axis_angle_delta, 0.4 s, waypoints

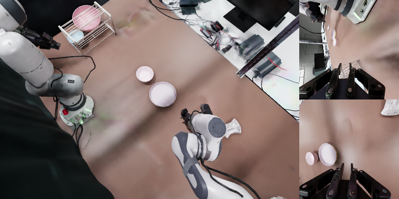R 405 21 148, 7 30 -95, -25 -92 -31, 26. L 113 861 200, 59 -52 -61, -52 34 -79, 31. Camera 139 4 1053, 21 24 -95, 76 -64 0

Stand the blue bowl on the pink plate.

right position: 0.0 0.0 0.0; rotation: 0.70 -0.68 0.24 0.1; gripper: 2.6
left position: 1.7 6.4 -5.2; rotation: -0.52 0.29 0.80 31.2; gripper: 3.1
